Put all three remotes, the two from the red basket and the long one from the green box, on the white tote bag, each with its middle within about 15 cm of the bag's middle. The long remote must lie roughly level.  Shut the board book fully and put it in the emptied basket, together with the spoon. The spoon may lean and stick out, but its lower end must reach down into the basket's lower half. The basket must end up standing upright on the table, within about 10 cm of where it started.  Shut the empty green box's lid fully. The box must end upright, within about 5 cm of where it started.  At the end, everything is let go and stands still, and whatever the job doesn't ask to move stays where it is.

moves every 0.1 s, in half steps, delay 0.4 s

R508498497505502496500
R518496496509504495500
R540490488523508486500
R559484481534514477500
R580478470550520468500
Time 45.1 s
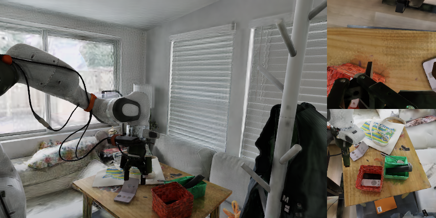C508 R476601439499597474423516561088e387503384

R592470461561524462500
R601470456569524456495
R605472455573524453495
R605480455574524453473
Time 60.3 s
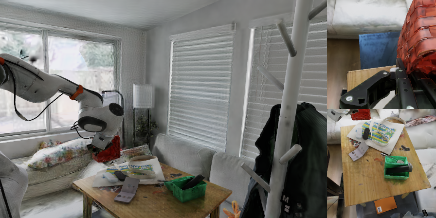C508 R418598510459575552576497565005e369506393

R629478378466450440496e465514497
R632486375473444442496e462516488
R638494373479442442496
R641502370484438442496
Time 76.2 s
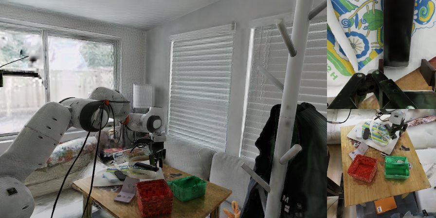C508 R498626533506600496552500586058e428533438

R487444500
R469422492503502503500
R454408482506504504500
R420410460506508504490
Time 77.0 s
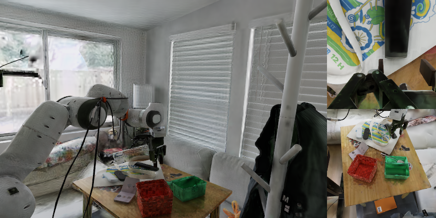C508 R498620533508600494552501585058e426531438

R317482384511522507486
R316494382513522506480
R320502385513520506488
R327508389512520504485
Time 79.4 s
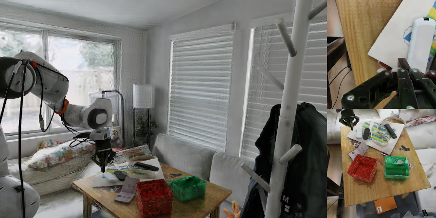C508 R432613493500600500575500566001e389503390

R501502504
R501502504
R501502504
R501502504
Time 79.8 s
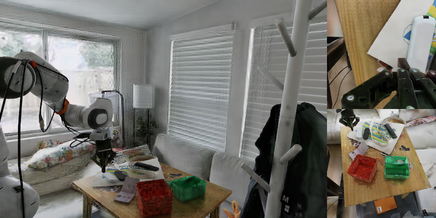C508 R432613493500600500575500566001e389503390

R500508506
R500514506
R498530511
R496546514
R498556513
R500564511
R506552511
R510540511
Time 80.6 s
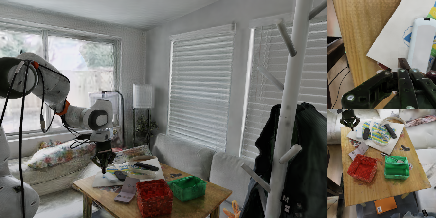C508 R432616494500600500575500566001e390503392

R518522515
R521510518
R524502519
R526504520
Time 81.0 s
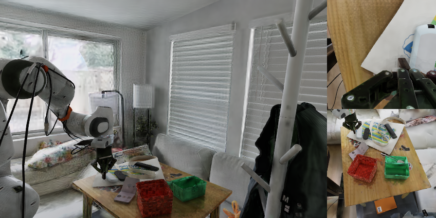C508 R432623496499600500574501567001e392503397

R526504519
R522504515
R519504510
R515504505
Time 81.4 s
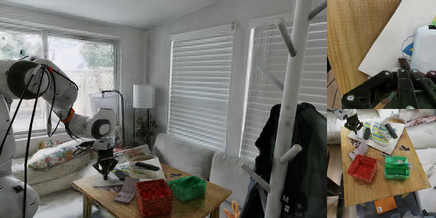C508 R434625498499600500575501566001e394504400

R514504504
R511504502
R511504502
R511504500
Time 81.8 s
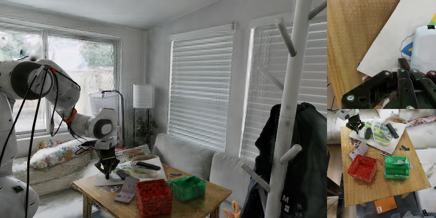C508 R435625499499600500576501566001e395504401

R508504497
R505504496
R502502495
R501502496
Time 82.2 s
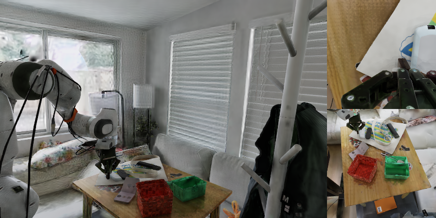C508 R436626500499600500575501566001e396504402

R500502494
R498502494
R498502494
R496502495
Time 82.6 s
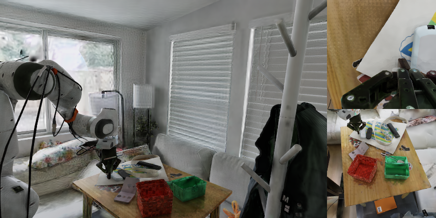C508 R437626500500600500575500566001e396504402

R496502495
R496502495
R496502495
R494502496
R494502494
R490502489
R486502486
R481502481
R474502475
R471502472
R468502469
R471502472
R472502476
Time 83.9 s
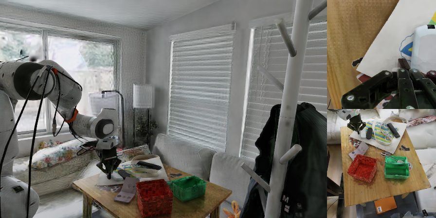C508 R437626500500600500575500567001e396504402

R477498483
R481494488
R483490489
R484486491
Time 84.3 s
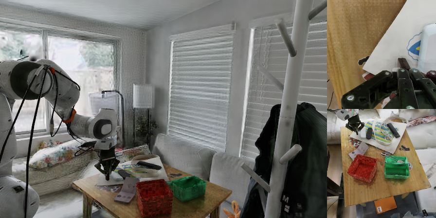C508 R436626498500600499574500567001e395504401

R484484491
R484484491
R484486491
R484486491
R485486493
R485486495
R489486500
R493486505
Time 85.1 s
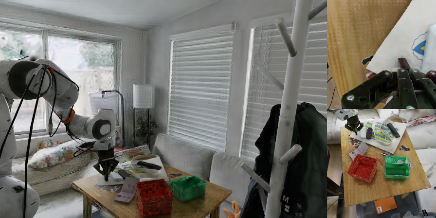C508 R435626497500600499574501567001e394504400

R496488508
R498492507
R500498506
R501502504
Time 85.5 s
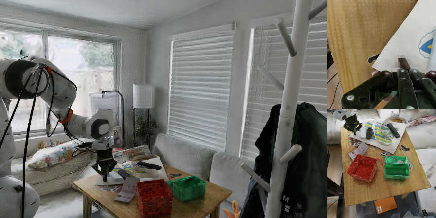C508 R433625495500600498574501567001e393503398

R501502504
R503502503
R503502503
R503502503
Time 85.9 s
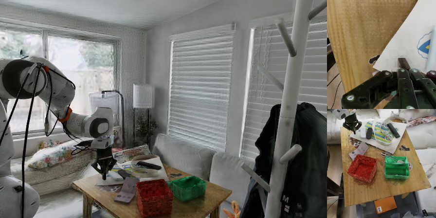C508 R432624495500600499575500567001e393503397

R503502503
R503502503
R503502503
R503502503
R503502503
R501502504
R501500504
R501500504
hold
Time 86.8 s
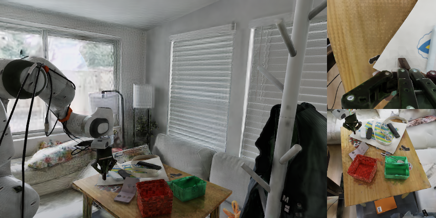C508 R433624495500600499575501566001e393503397

hold
hold
hold
hold
R502492499
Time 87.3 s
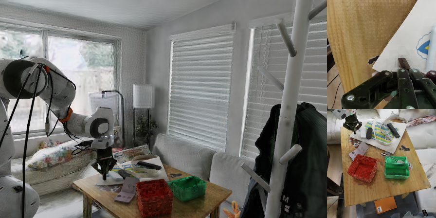C508 R433624496500600499575501566001e393503397

R503484501
R508466506
R513450508
R535442522
R554440534
R585456555
R610476572
R629498584
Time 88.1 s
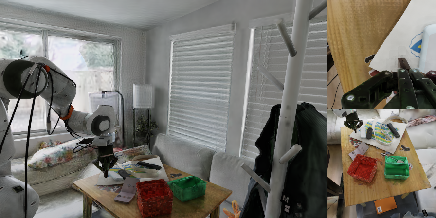C508 R434620498500600500575501566001e393503398

R639512593496494499500
R628526586495494498500
R614534577493494498500
R582544554493494498500
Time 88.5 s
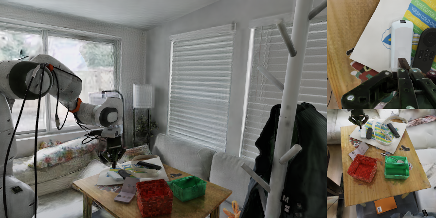C508 R444612505500600502576499565001e397504402

R558548537494494496500
R533546516494494496500
R518542504496494495500
R511530496498494494500
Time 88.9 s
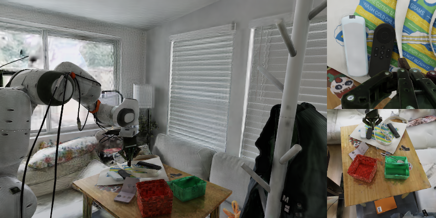C508 R461615517498600502576500564001e407509415

R507520491499494492500
R501512485501494491500
R497508480501494491500
R491504474501494491500
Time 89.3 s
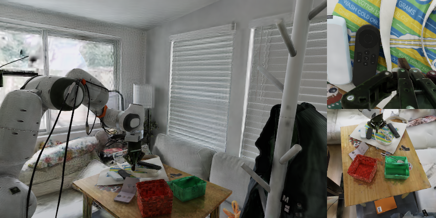C508 R464622520497600500576503564001e411513422

R485500469501494491500
R482496468501494491500
R482494468501494491500
R483494470501494491500
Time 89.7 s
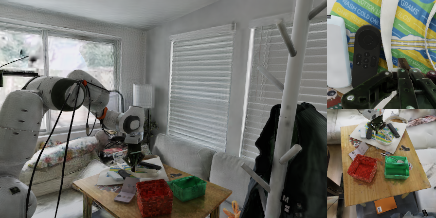C508 R464625520496600499576503564001e412514422

R486496473501494491500
R489498476500494494500
R493498479500494494500
R494498483500494494500
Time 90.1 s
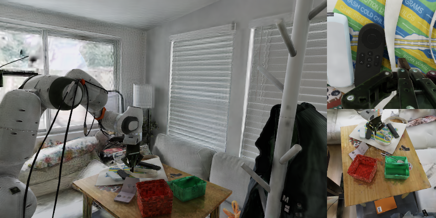C508 R463625518497600499576503565001e411513421

R494498483500494494500
R494498483500494494500
R497498484500494494500
R498500488501496496500
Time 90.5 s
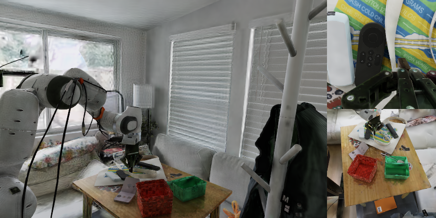C508 R462624517497600500576503565001e410512419

R501500491
R504500494
R506500498
R505500502
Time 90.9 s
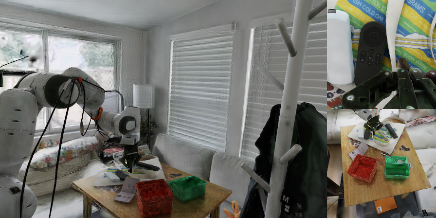C508 R461624515499600499575501566001e409511418

R504500505
R502500506
R500500506
R502500506
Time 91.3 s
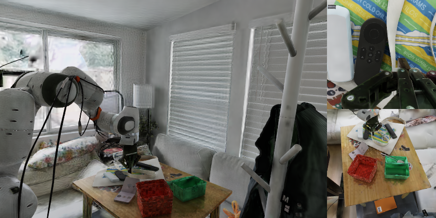C508 R461624514500600500574501567001e408510417

R502500506
R502500506
R502500506
R502492506
R503486508
R504468505
R505452502496498501500
R508438487486492507500
R510426473475486513500
R519432457461474522514
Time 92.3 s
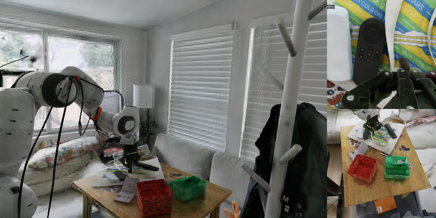C508 R461623515500600500574500567001e408510417

R526442448453466529509
R535464443441458538515
R541482441434454542506
R546494444431454545514
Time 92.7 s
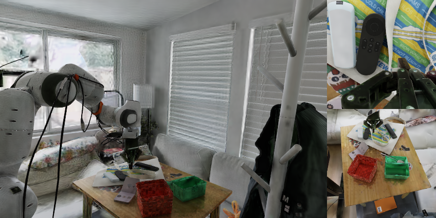C508 R462617514498600496572504569001e408510417

R548498449431454545509
R543498459438458541515
R537494468447464536507
R526494482461474528506
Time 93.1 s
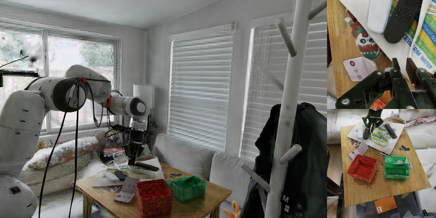C508 R465607501486592464552538577018e414517425

R516490492472480523500
R511490500484488514500
R506488504491494510500
R503490503496498506500
